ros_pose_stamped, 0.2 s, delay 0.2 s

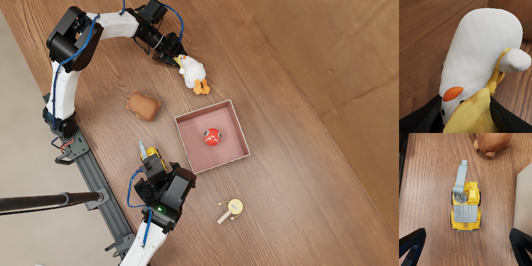R 197 -32 120, 0 57 -82, 100 -1 -1, 92. L 447 271 32, 43 -74 -51, -87 -50 0, 40. Camera 282 -126 1129, 8 14 -99, 87 -49 1
right_pose: {position: {x: 0.1972, y: -0.0325, z: 0.1197}, orientation: {x: -0.678, y: -0.671, z: -0.210, w: 0.214}}
right_gripper: {position: 0.0923}
left_pose: {position: {x: 0.4468, y: 0.2710, z: 0.0321}, orientation: {x: 0.753, y: -0.436, z: 0.428, w: 0.245}}
left_gripper: {position: 0.0403}

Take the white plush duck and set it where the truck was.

right_pose: {position: {x: 0.1972, y: -0.0325, z: 0.1197}, orientation: {x: -0.679, y: -0.670, z: -0.210, w: 0.214}}
right_gripper: {position: 0.0928}
left_pose: {position: {x: 0.4414, y: 0.2691, z: 0.0268}, orientation: {x: 0.750, y: -0.434, z: 0.430, w: 0.256}}
left_gripper: {position: 0.0000}
